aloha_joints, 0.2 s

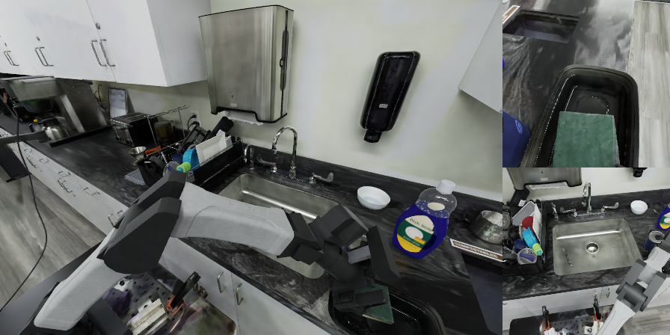R joints -48 139 110 -13 19 19, 375 -485 240, 21 -74 -64, -97 -25 -3, 61. Camera 73 -404 721, 72 46 -52, 52 -85 -3
[-0.842, 2.434, 1.922, -0.228, 0.340, 0.339, 0.82]

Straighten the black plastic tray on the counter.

[-0.849, 2.490, 2.033, -0.263, 0.358, 0.361, 0.74]
